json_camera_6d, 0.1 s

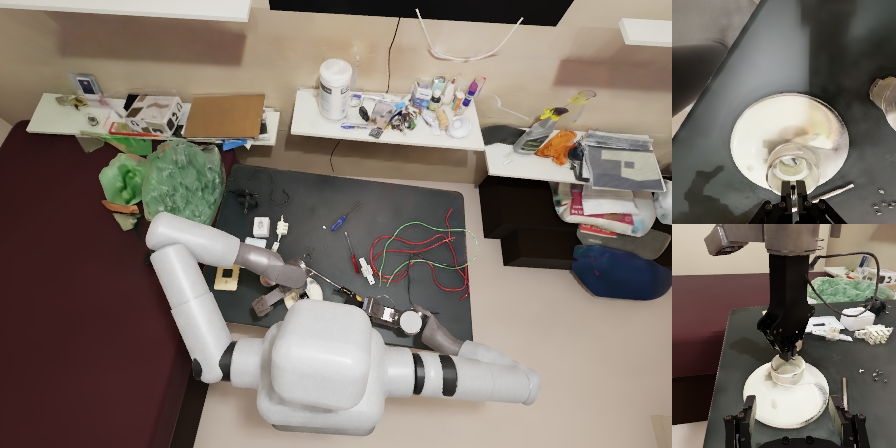R -8 258 1121, -94 -19 29, 29 -89 35, 70. L -117 235 1150, -1 36 93, -54 -79 30, 4. Camera 1238, 2 -36 -93
{"right": {"position": [-0.008, 0.258, 1.121], "rotation": [-0.188, -0.415, -0.890, 0.287, -0.890, 0.354], "gripper": 0.070}, "left": {"position": [-0.117, 0.235, 1.150], "rotation": [-0.843, 0.499, -0.203, -0.539, -0.787, 0.300], "gripper": 0.004}}

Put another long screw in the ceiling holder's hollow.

{"right": {"position": [-0.008, 0.258, 1.121], "rotation": [-0.188, -0.414, -0.891, 0.286, -0.891, 0.354], "gripper": 0.070}, "left": {"position": [-0.118, 0.240, 1.159], "rotation": [-0.841, 0.500, -0.207, -0.541, -0.786, 0.299], "gripper": 0.000}}
